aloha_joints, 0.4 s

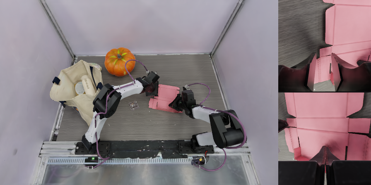R joints 13 79 22 10 -10 40, 277 -188 19, 62 32 -72, -19 -82 -53, 0. L joints -45 127 94 -25 -1 -39, 350 -83 32, 38 -37 -85, -19 -93 32, 32. Camera -168 12 962, 50 1 -87, -1 -100 -2
[-0.791, 2.209, 1.639, -0.441, -0.019, -0.673, 0.36, 0.228, 1.371, 0.381, 0.176, -0.178, 0.689, 0.00]

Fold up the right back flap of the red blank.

[-0.788, 2.212, 1.644, -0.427, -0.020, -0.670, 0.36, 0.226, 1.382, 0.371, 0.138, -0.164, 0.685, 0.00]
